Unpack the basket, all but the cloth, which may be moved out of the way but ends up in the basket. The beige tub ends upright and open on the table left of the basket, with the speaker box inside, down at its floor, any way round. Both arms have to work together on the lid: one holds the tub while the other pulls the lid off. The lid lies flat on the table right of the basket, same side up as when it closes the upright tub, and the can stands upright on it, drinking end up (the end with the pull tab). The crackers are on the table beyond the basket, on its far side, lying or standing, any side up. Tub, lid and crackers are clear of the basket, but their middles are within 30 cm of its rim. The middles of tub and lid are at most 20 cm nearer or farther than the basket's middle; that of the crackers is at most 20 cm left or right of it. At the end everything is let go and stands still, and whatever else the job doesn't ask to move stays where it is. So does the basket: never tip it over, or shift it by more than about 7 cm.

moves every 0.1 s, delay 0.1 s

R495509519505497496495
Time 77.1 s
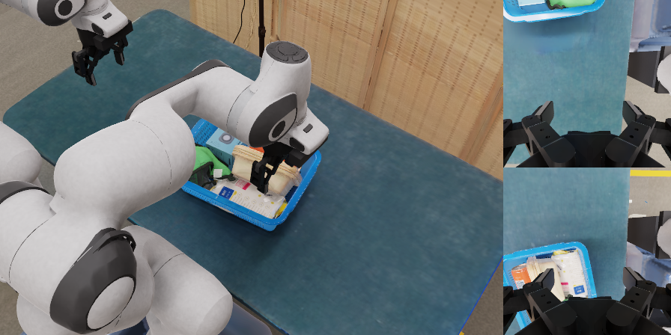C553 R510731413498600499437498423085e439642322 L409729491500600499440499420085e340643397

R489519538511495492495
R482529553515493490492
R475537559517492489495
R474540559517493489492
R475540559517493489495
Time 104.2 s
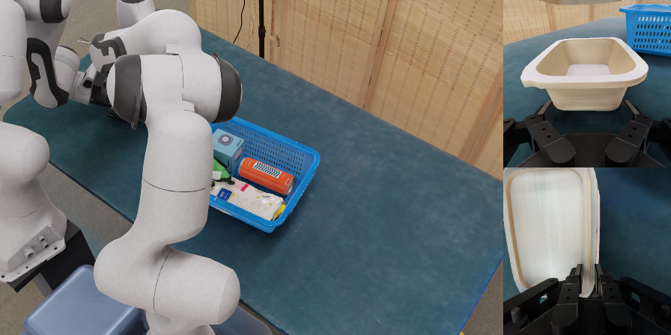C553 R424765519492598516487514402015e466659406 L419800533593536492491500400081e376668490

R501502501
R501502501
hold
hold
hold
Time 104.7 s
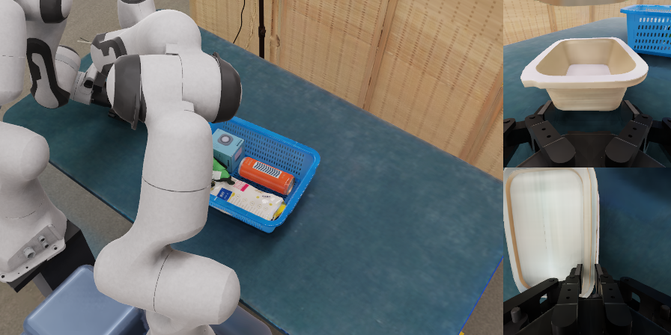C553 R425766519492598515487514402015e466658406 L419800533593536492491500400081e376668490

hold
R512490490500502500490 L499501499
R525480479500503500490 L500502499
R542474465500505499490 L500502499
R554471454500506498490
R565478441500506498490 L500502499499500500514
R570486433501507497490
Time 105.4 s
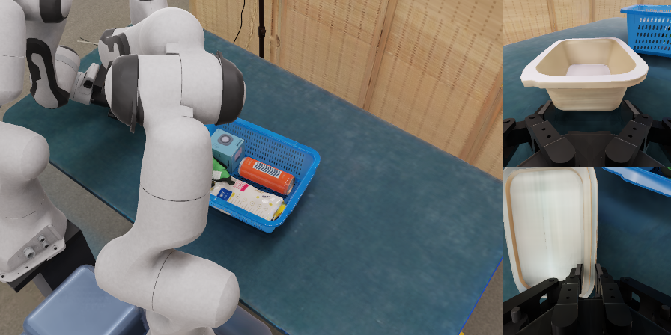C553 R436760513492599514482513402015e467652398 L419800533593536492491500400081e376668490

R573495427501507497490
R574500424502507497490
R574501424502507496490
R574500424502507496490
R574499426502507495490 L491500501
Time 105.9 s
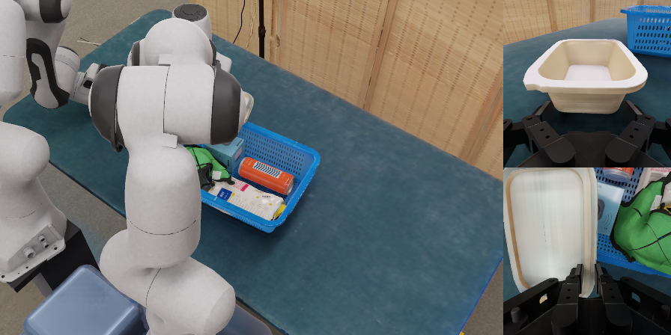C553 R463759490494599513473511404015e467641378 L419800533593536492492500400085e375668490

R574499427502507495490 L482498501
R575499429502507495490 L474497502
R574499429502507495490 L469495501
R574499431502507495490 L471485499501504503500
R573500432502507495490 L475475499503505506500
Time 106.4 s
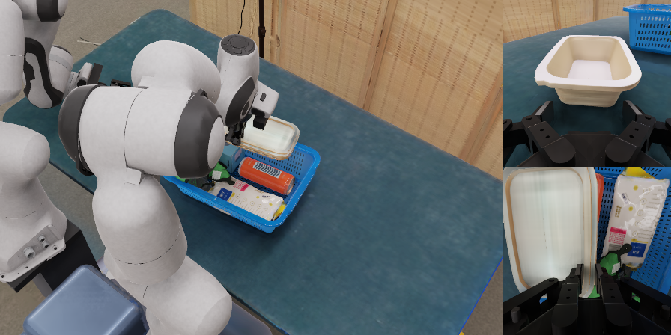C553 R491760464498599513464512407015e461636362 L413800534593537494494499400085e373667489

R573500433502507495490 L485456498505507513500
R572501433502507495490 L492440497507508519500
R571502434501507495490 L502432492509509524500
R570503436501507496490 L511428487510509526500
R565510441500506496490 L521435478509508525500
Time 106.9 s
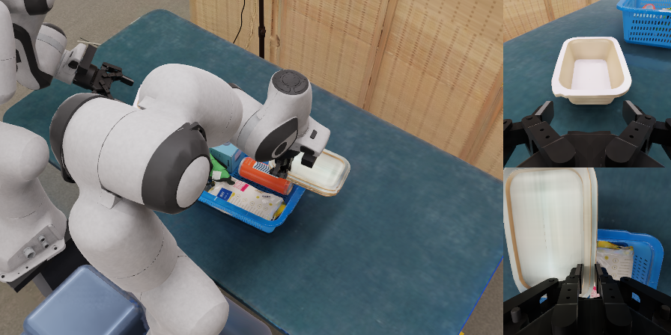C553 R519761439502599514455514412015e458635354 L408788537584554491486504401085e372656478

R562518446500505496490 L527444471508507522500
R553532455499503496490 L535457464508507520500
R547545462499502496490 L540467460507506519500
R540558468498501497490 L545473459507506519500
R537566472498501498490 L548476459507506519500
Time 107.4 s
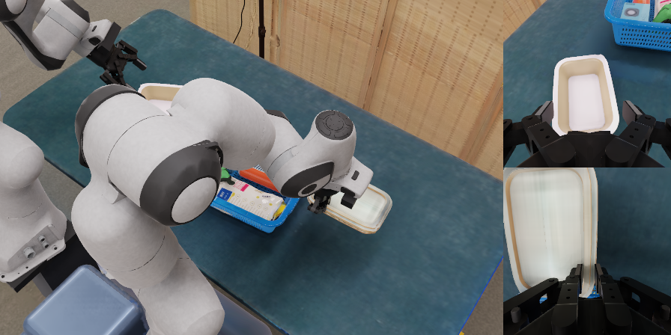C553 R540768420506599515448516416015e465635354 L421770529566575491477509403085e371640452

R534569476 L548477461507506518500
R533568479499501499490 L548478462508506518500
R526555489 L546482463508506518500
R520543498 L545486463508506518500
R513533506 L545492462508506519500
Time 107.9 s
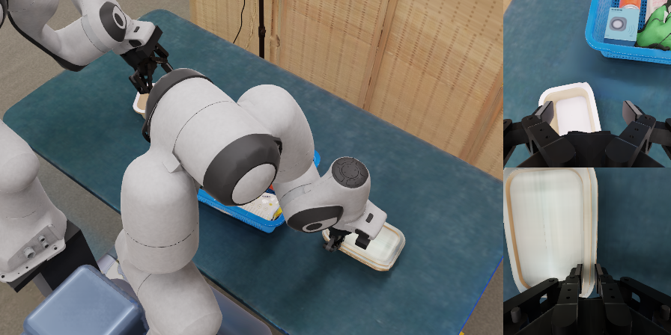C553 R549789408507599513446515417015e484640365 L441763516546589494467510406085e370636439

R509526510 L545497462509506519500
R506518511 L545502461509506519500
R506511509 L547504462509505519500
R506507508 L548506464508505519500
R506504508 L551507467508505519500
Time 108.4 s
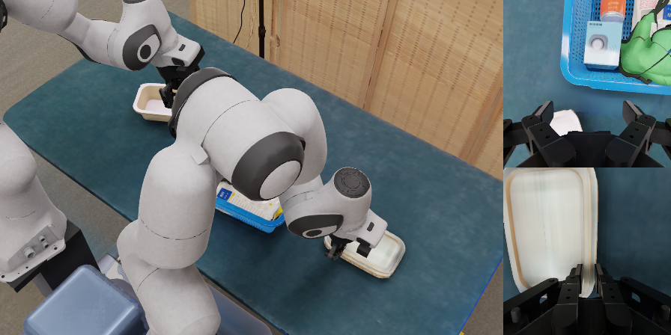C553 R551796408507599513447514417015e491644369 L458762499523597501458510410085e373636434

R505503508 L549513471506505517500
R504503507 L546518475504504514500
R503504506 L539524481502502510493
R503504504 L533529486501501507493
R502503502 L522523494501501505495
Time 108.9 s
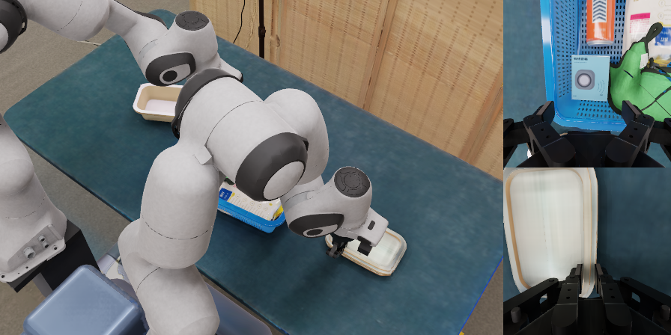C553 R552797410508599514447516417015e493644370 L474765486508599507452510413081e382638437

L513515501501501504500
L508507505
L505502507
L503501506
L502501506
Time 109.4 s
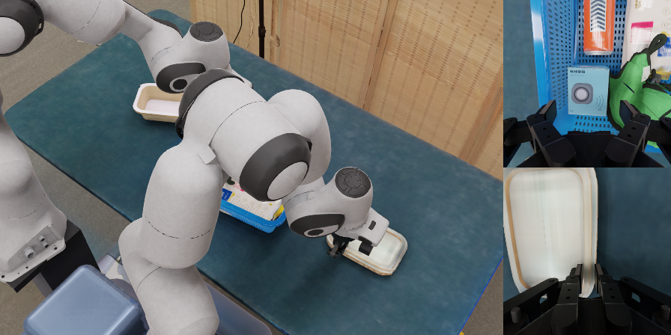C553 R553797410508599514447516417015e494645370 L478770484506600506452508413078e387640440

L501502505
L501502503
L500502501
hold
hold
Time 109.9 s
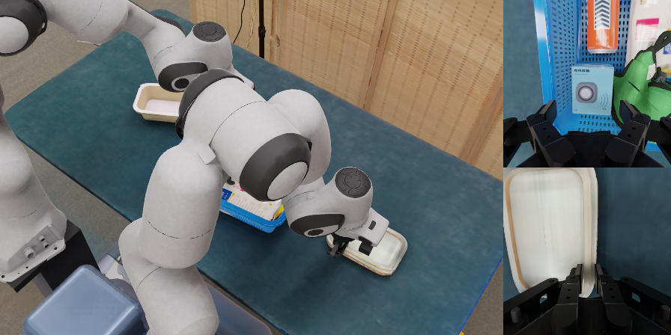C553 R553797410508599514447516417015e494645370 L479770485504600508451509413078e388641441

hold
hold
hold
hold
R499499499500500500520 L499509497
R499499499500500500520 L499519495500501500500
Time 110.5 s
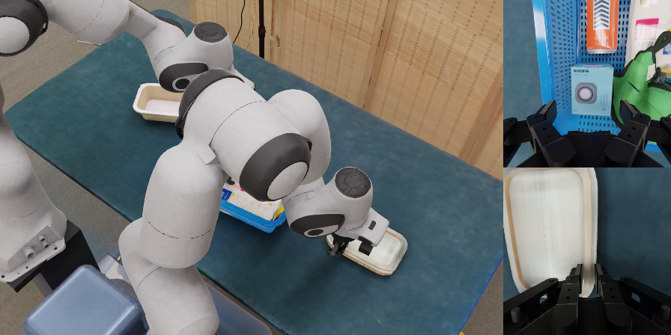C553 R553797410508599514447516417015e494645370 L479771485504600508451509413078e389641441

R499499499500500500520 L499527495
R499499499500500500511 L500533497
R499487499 L501533499
R499475499 L502531501
R498462500 L502526501
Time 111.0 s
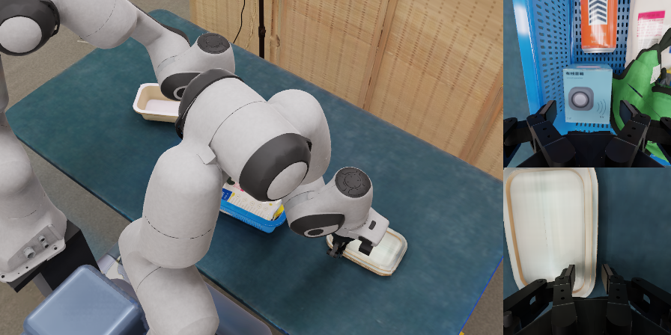C553 R553797410508599514447516417035e493645370 L478779484502600507450507414078e393643444

R497453500 L503521501500501497500
R494446505495503502516 L504518501500501497500
R492442509492506505516 L504516501500500497500
R491440514488508507528 L504512501501500497500
R494438519487510507520 L504508501
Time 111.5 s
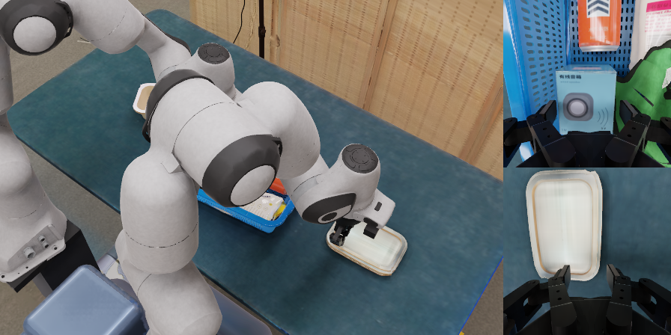C553 R552782413505599510446511416050e482639364 L478786484502600507450507414078e397646447

R499455514490508505512 L505504500
R502473507493506502500 L505502500
R503490500496504501500 L504502500
R503500495496503500500 L503502500
R503502495497502500500 L501502500
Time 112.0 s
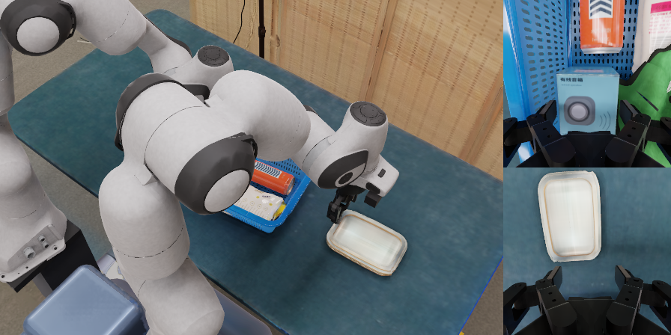C553 R550768418500600503441502419066e474637359 L479787485503600508450508414078e398647447

R503501496497502500500 L501502500
R503501497 L500502500
R503500499 L499502499
R503500502 L499502499
R502500503 L499502499
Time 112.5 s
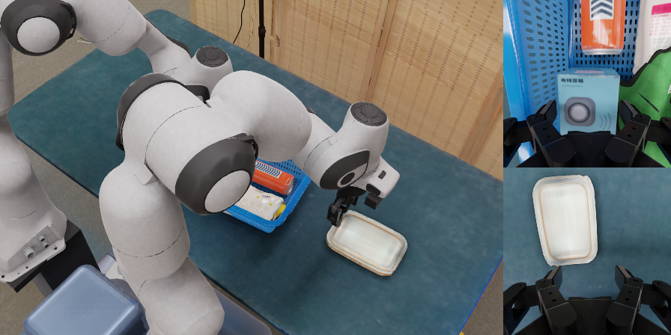C553 R551768416500600500439500420066e474637359 L479787485504600508450509414078e398647448

R501500502
hold
hold
hold
hold
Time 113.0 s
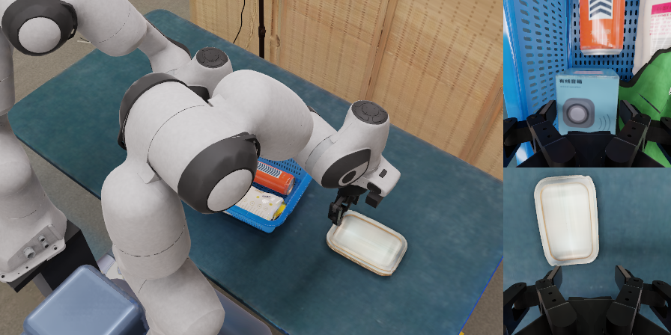C553 R551769417500600500439500420066e475637360 L479788484504600508450509414078e398647448

hold
L499498501
L500498501
L500498501
L500498501
L500498501
R498495501 L500498501500500500460
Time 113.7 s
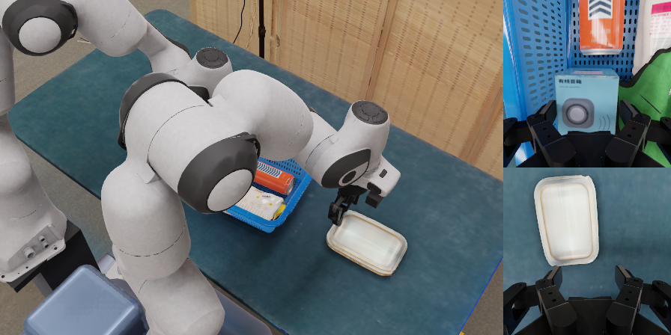C553 R551769417500600500439500421066e475637360 L479788484504600508450509414078e398647448

R496490503 L500498501500500500460
R494485504 L500498501500500500460
R493481505 L499499500499500500460
R492478505 L498491498499500501460
R491477505 L498482498499500501460
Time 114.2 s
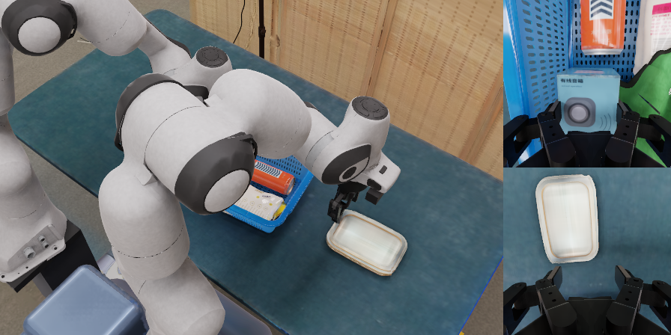C553 R551766418499600499440499420066e474636359 L479787485505600508450509414062e398647447

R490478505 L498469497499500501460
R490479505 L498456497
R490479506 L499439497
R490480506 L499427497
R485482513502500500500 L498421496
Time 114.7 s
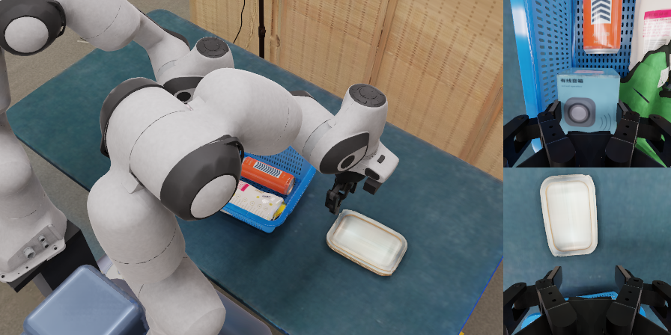C553 R548759419499600500440499420066e469636356 L479778485504600508451509413062e393644444

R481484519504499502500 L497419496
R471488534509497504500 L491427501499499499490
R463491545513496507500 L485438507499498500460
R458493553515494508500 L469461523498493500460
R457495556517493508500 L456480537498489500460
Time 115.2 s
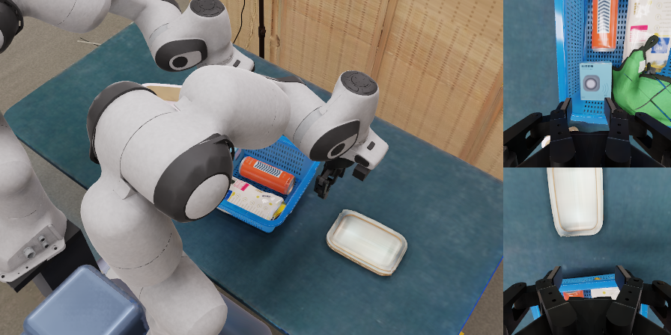C553 R541755429495600506442502419066e467635355 L478753488504599510452511413038e381638435

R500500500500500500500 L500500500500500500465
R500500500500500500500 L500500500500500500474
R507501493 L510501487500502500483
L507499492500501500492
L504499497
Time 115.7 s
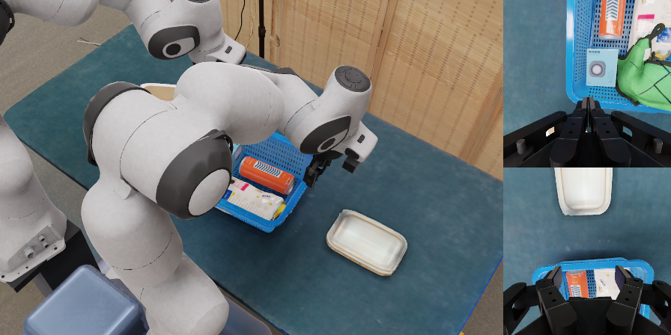C553 R536755434492599511444504417066e466635355 L474750492504599510456511411001e377637434

L503499499
L503499499
L505509496500500500540
L507520492499500500540
L509530489499500500540
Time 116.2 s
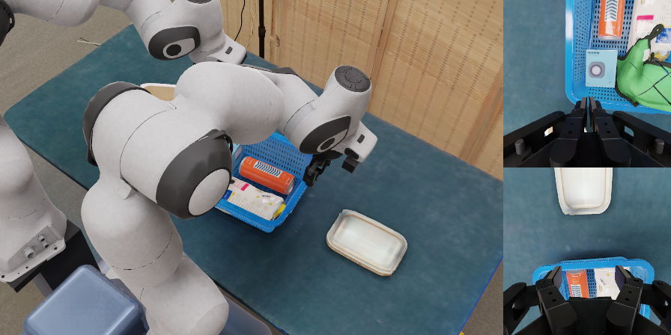C553 R535755435492599511443504418066e466635355 L474750492504599510455511411009e378637434

L509538488499501500540
L509542487499501500540
L508542487499501499540
L508541487499501499539
L507539487499501499531
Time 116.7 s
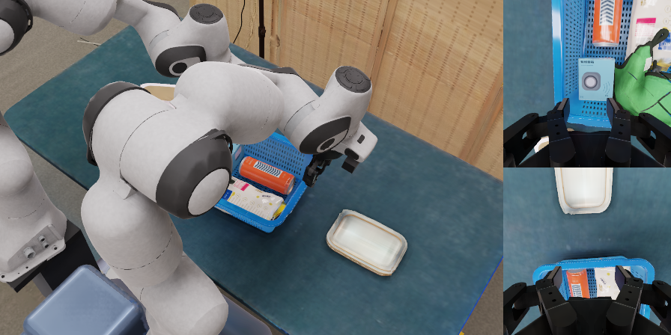C553 R535755435491599512443505418066e466635355 L477762488503600508454509412051e384639438

L507538487499501500522
L507537487499501500513
L506533491500500499505
L505530494
L503526497
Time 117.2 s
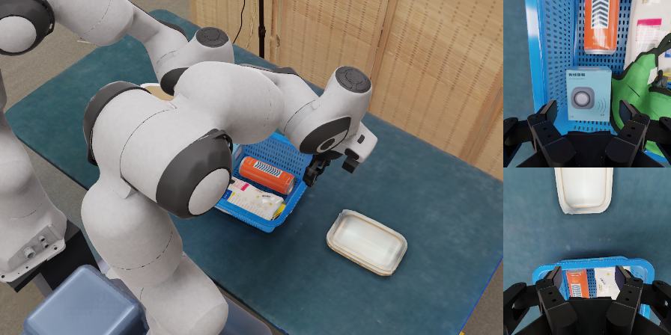C553 R535755435491599512444505418066e466635355 L479775484503600507453507412077e391642443

L502524499
L501521500
L501519501
L501517501
L501516501
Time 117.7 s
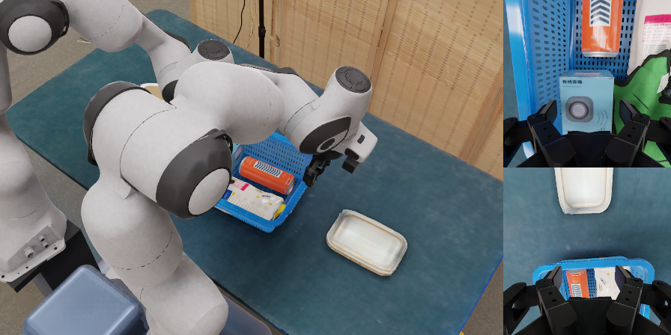C553 R535755435491599512444505418066e466635355 L479783484504600506453507412077e396645446

L502516501
L502516502
L502512501
L502508501
L503505501
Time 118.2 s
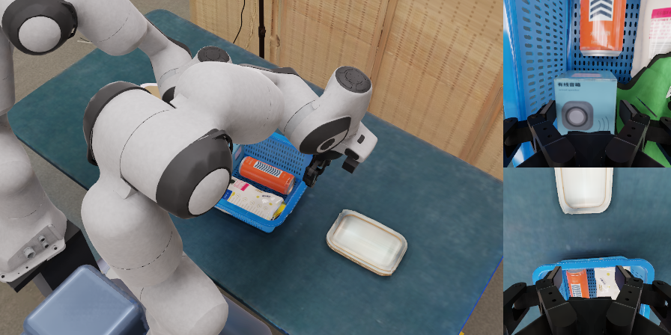C553 R535755435491599512444505418066e466635355 L479788484504600506453507412077e398647448

L503503501
L503502501
L503502501
L502502501
L501502501
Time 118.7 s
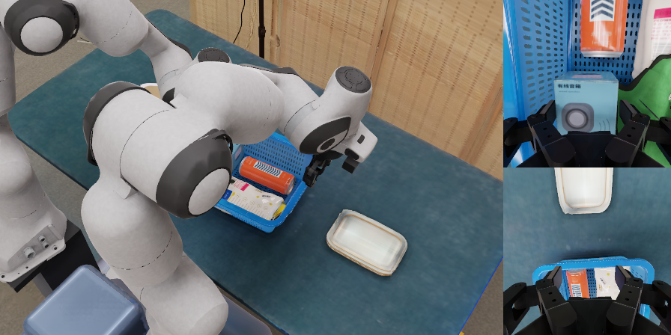C553 R535755435491599512444505418066e466635355 L480788484504600507453508412077e399648448

L501501501
L501501501
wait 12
L498503501
L496504503
L496504503
L496504503
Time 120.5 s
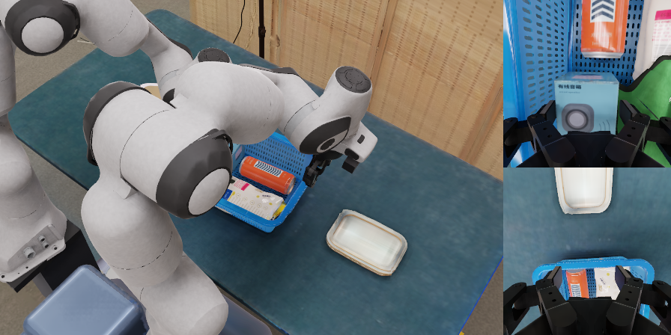C553 R535755435491599512444505418066e466635355 L480788485505600507454509412077e399648448

L496504502499500501460
L496504502499500501460
L496503502499500501460
L495503500499501501460
L494504500499501501460
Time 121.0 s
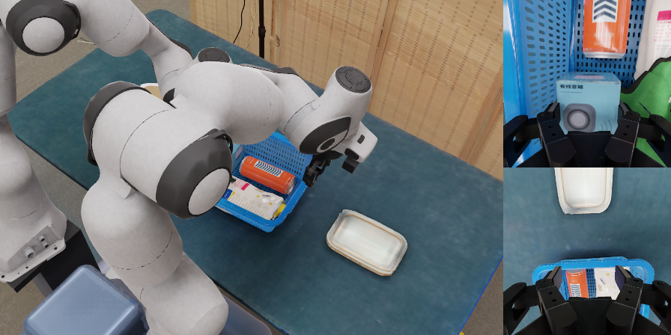C553 R535755435491599512444505418066e466635355 L481788485505600508454509412063e399648449

L495504500499501501460
L495504500499500501460
L495504500
L495504500
L495504500
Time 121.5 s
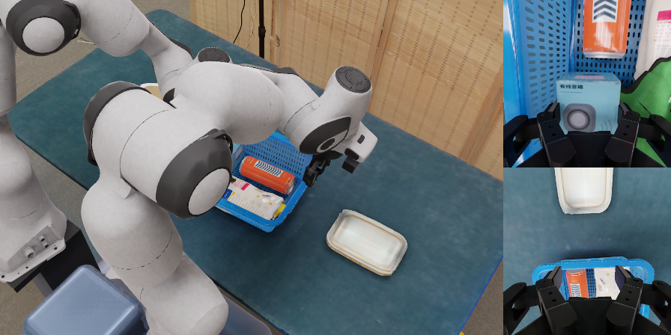C553 R535755435491599512444505418066e466635355 L481788485505600508454509412063e399648449

L495504500
L495504500
L495504500
L495504500
L495504500
L495504500
L495504500
L495504500
L495504500
L495504500
L495504500
L495504500
L495504500
L495504500
R497500504502499501500 L496496499
R494500508503499502500 L497489498
R491500511505498502500 L498481497
R490501512506497502500 L499474496
R490501513506497502500 L499459495
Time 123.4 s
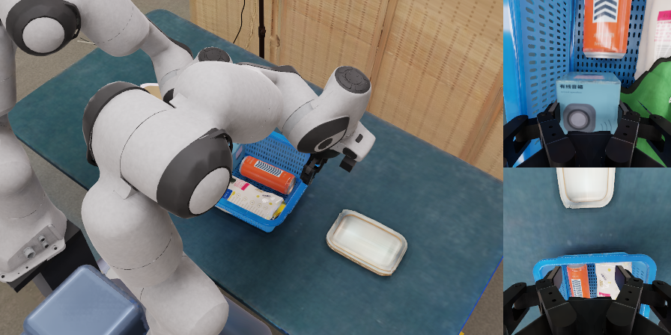C553 R533754437489598514444506417066e466635356 L481788485505600508454509412063e399648448

R490502512506497502500 L498445494
R490503511506497502500 L496428493
R490504511506497502500 L493418493
R490505510506497502500 L491413492
R490505510506498502500 L489413491
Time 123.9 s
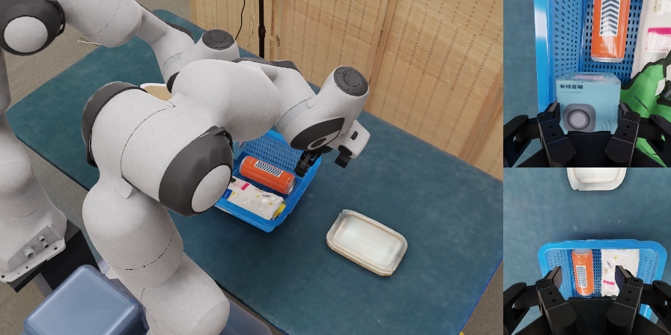C553 R529754443485597521446510416066e466635356 L483774486505600507454509411063e393644444

R489506510506498502500 L481425498499499501490
R489507510506497502500 L473437505499497501490
R488508510506497502500 L458458521499493501490
R487510510506497502500 L447474534498489500490
R487511511506498502500 L438486543498487500490
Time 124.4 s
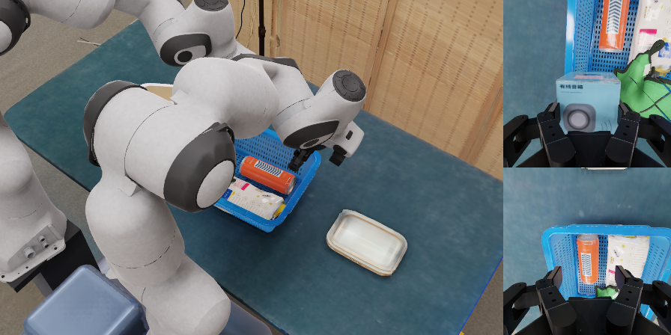C553 R525754448481594528448515416066e467635357 L479753492504599509458510410063e382638438

R486513512505498501500 L432492545498485500490
R486514513505498501500 L432493543498485500490
R485515514504498501500 L436492540499485499490
R484516514504498501500 L442494536499486498490
R484516515504498501500 L447497533499487497490
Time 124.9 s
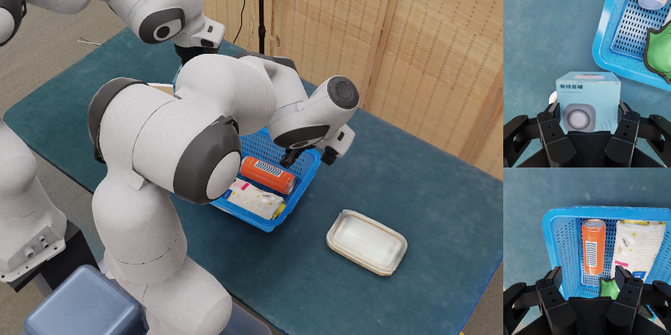C553 R520757454477591534449519416066e468636360 L457755516500600509477509403063e378638440

R484516516505498501500 L455506526500490497490
R484516516505497501500 L463515521500493497490
R485515517505497501500 L470524516499495497490
R486515517505498501500 L474530514499495498490
R491511513503498500500 L483521507499497498490
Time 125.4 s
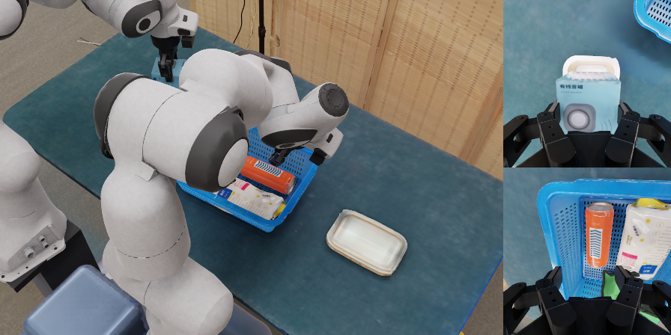C553 R513762460474588539451522416066e470637364 L441761530500600509490509401063e377639445

R496508509 L492509500
R501504505 L499497494
R503502504 L502489492
R503501503 L502486491500501497490
R502502502 L502486491500501497490
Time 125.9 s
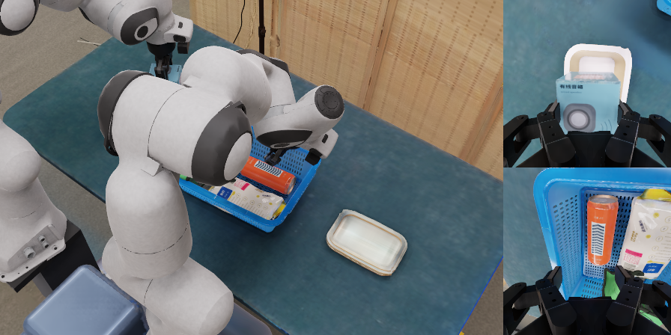C553 R511764463473588540452523416066e471637366 L437768533499600509493509401063e379640449

R501502502 L502487491
R501502501 L500490491
L497494491
L496498493
L496501496
